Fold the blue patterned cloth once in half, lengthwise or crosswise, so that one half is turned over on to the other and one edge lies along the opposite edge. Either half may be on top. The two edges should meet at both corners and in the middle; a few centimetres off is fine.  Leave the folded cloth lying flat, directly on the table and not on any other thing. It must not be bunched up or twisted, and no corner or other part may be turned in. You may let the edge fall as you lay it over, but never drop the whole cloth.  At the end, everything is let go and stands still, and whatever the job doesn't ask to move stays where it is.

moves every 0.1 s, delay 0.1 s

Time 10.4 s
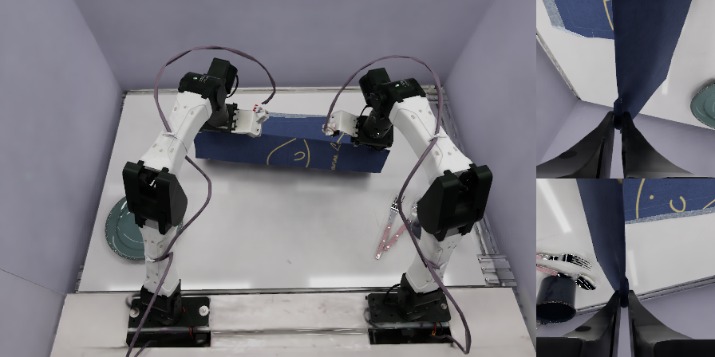C560 R570697394495598521512480597009 L457693409499594535487534407009

R513502573515506498492 L511500578521503496492
R514507575517507498492 L511504578522504496492
R514514574518507497492 L511512575523504495492
R515518574519507496492 L512515575523504495492
R515524572519507495492 L512522572523504494492
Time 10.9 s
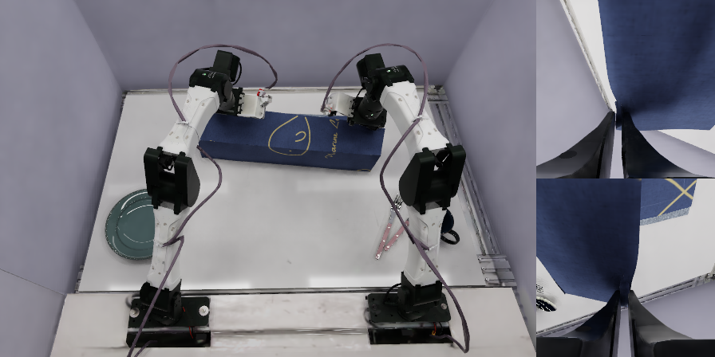C560 R571705414498596528516473595009 L460703433502587549485549414009

R515529570518506495492 L512528570522504494492
R515532563517506495492 L512529561521504493492
R515534556516505495492 L511540552516503494492
R514533545514505495492 L510536543514503494492
R514526540514505495492 L509525536514503494492
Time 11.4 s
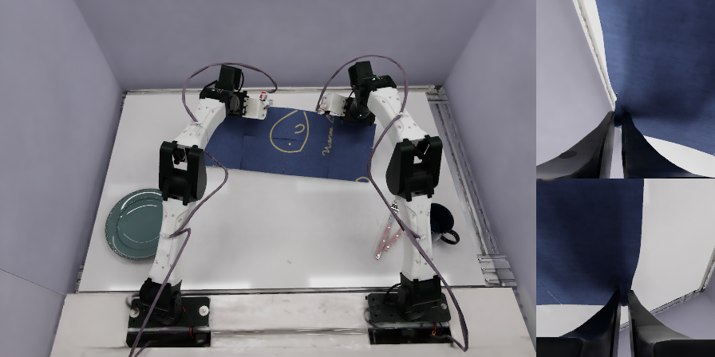C560 R572724432502593536517464592009 L462725452506579561485561422009

R515518533513505495492 L508508530514503494492
R515514528512505495492 L507498526514503495492
R515506523511505496492 L507493520511503495492
R514499518509505496492 L506496513508502496492
R513494514508504497492 L504497509505501496492
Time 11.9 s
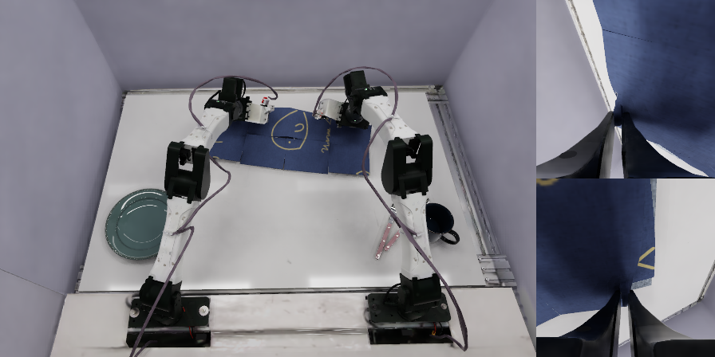C560 R573734438504591542517458589009 L464733459509572569485569429009

R513493512507504497492 L504498506504501496492
R513493511506504497492 L503498506503501496492
R513493510506504497492 L503498505503501496492
R512493509505504497492 L503498504502501497492
R510494508504503498492 L503500502
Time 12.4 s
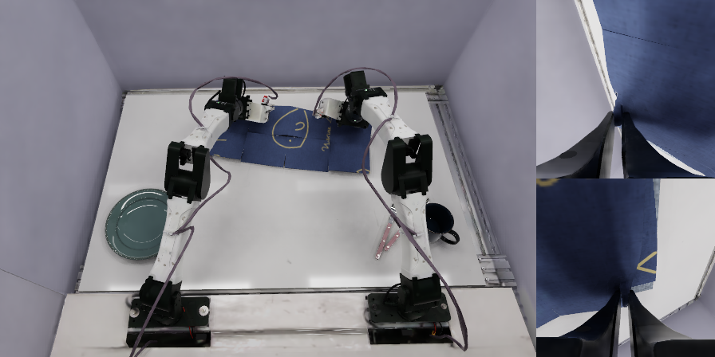C560 R574734440506589545517455588009 L464732461510569571486572432009

R508495505503503498492 L502501500
R506496504502502499492 L502502498
R504497503 L501502498
R502498503 L501502497
R501498502 L499503497
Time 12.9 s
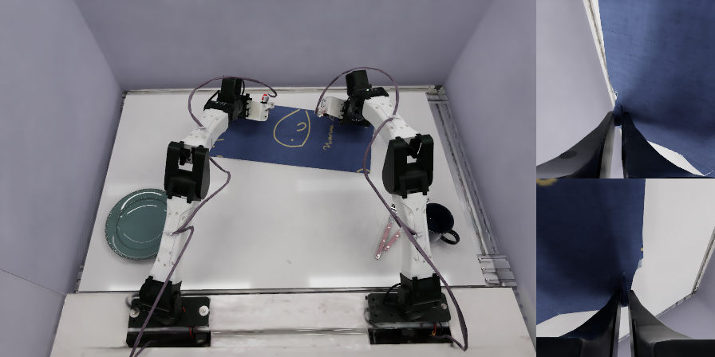C560 R576733441508588546518453587009 L464732462511568572488573433009

R501498502 L499502497
R501497502 L499503497
R500497502 L499502497
R500497502 L499502497
R500498501 L499502497
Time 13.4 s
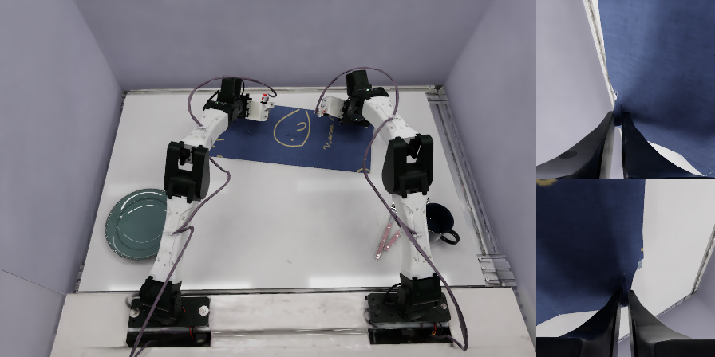C560 R576733441508588546518453586009 L464732462512568572488573433009

L499502498
L499502498
L499502498
L500501498
hold
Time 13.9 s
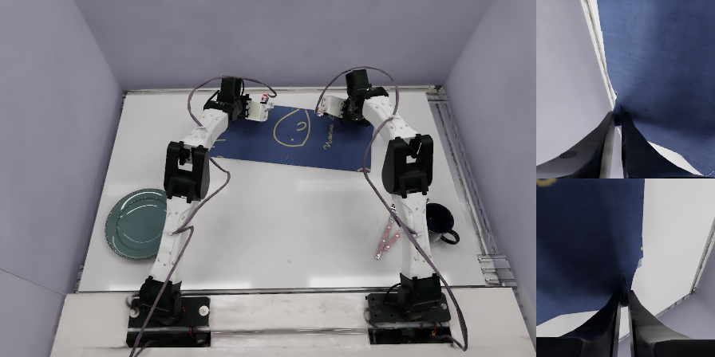C560 R576733442508588547518453586008 L464732462511569572488572432009

R501499499500500500522 L499501499499500500522
R501499499500500500522 L500500499499500500522
R500499499500500500520 L500499500500500500520
R496500498 L500489507505499499500
R492501498 L500479512508498498500
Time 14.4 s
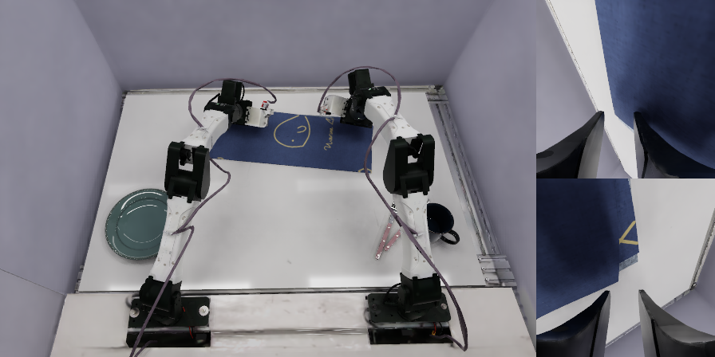C560 R578732442510588547519452585030 L464738458512575565485566426030

R491501498 L500478512509498498500
R492501498 L500478512509498498500
R493492492 L499470505508498498500
R494483486 L497465495506498499500
R494472471 L492458477503498499500
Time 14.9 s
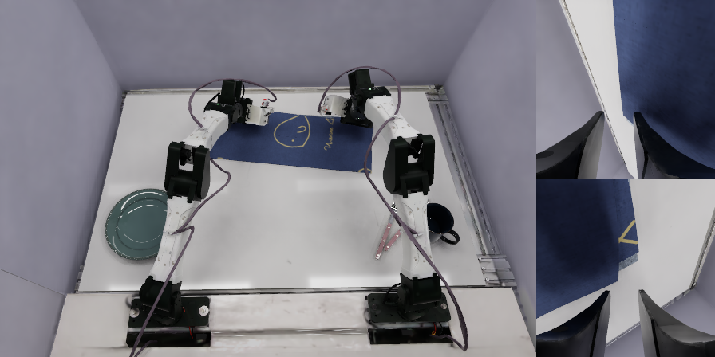C560 R578733442510588547519452586030 L464737460512572568485569429030

R494459459 L489445465503498499500
R493449446503499502500 L486434454506498499500
R493445442506500502500 L485429448508498498500
R494453436506500502500 L482438441508498498500
R495464434504501502500 L481450438507499498500
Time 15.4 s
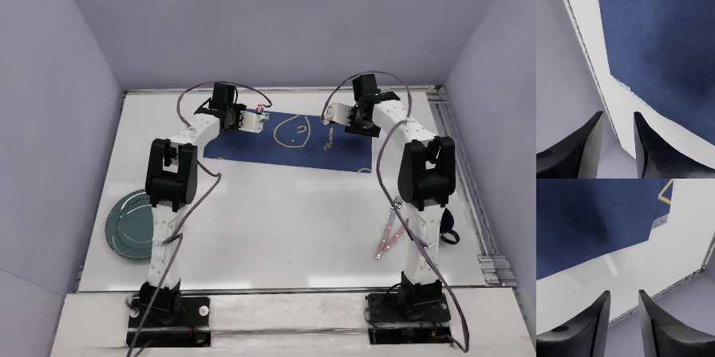C560 R578721423510589544517455587030 L460724442512574567485568428030

R497475431503501502500 L480462435505499499500
R499481428 L479470433504499499500
R500484426 L479474433504499500500
R500483426 L479475432504499500500
R500486433 L480478437503500500500
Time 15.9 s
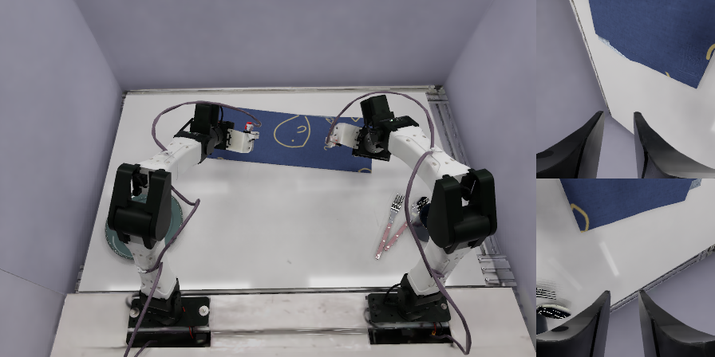C560 R577710392508588547517453586030 L452712413512571569486570430030

R502491436 L480482442
R504497445498503499500 L483488453
R505503451496503498500 L485496459
R505507466495503498500 L491503472
R505509477495503497500 L494508481496500501500
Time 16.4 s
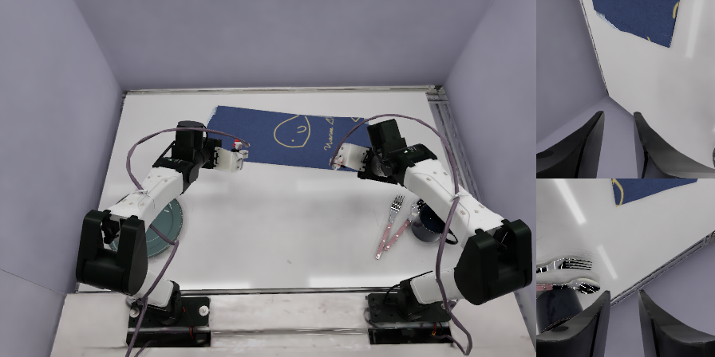C560 R576704375506586551518449584030 L447704396512567573487574434030

R506510485495502497500 L497510489496500501500
R505510488495502497500 L497510490496500501500
R505510488495502498500 L497510490496500501500
R505510489495502498500 L497510491496500501500
R504508490496501498500 L497508492497500501500
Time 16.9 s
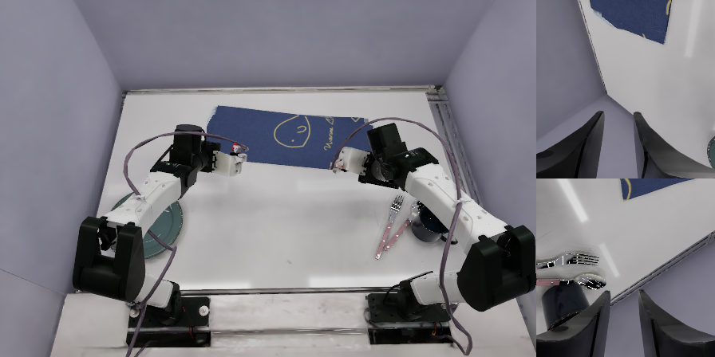C560 R577705373507587549519450585030 L446705395512568572487573433030

R503505493497501498500 L498503495
R501502497 L499500497
hold
hold
hold
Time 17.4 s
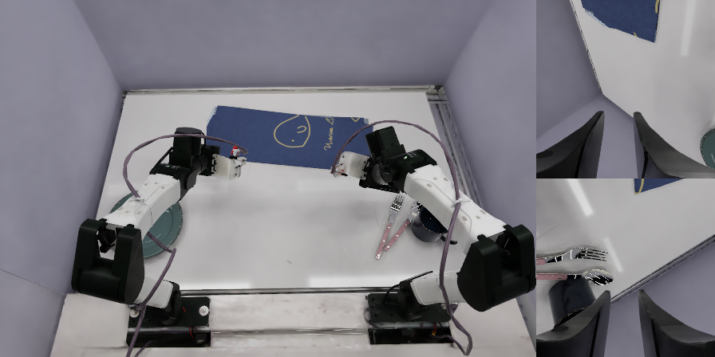C560 R578706371510588547519452586030 L446706393512569571487572432030

hold
hold
hold
hold
hold
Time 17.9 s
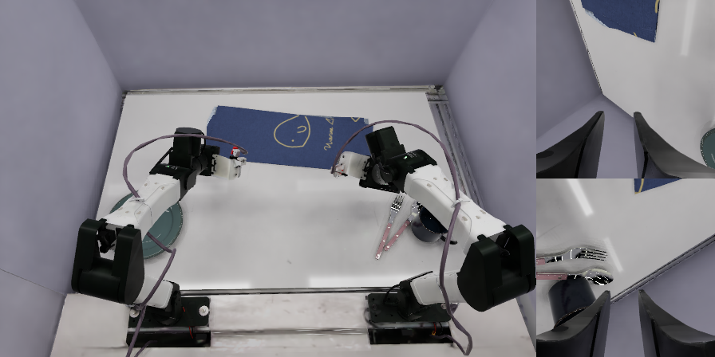C560 R578706371510588547519452586030 L446706393512569571487572432030

hold
hold
hold
hold
hold
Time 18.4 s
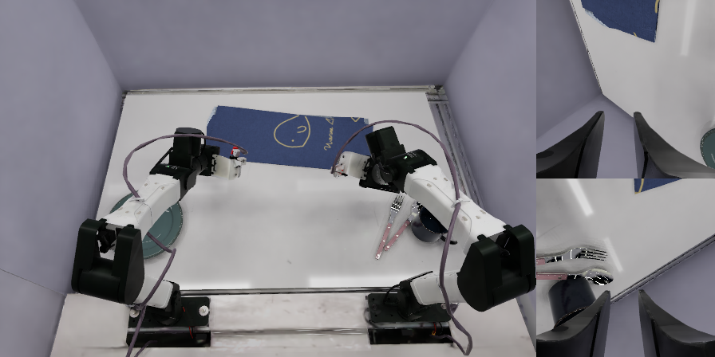C560 R578706371510588547519452586030 L446706393512569571487572432030

hold
hold
hold
hold
hold
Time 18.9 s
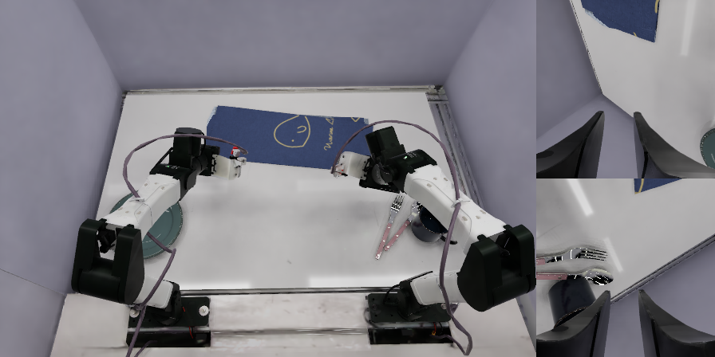C560 R578706371510588547519452586030 L446706393512569571487572432030

done
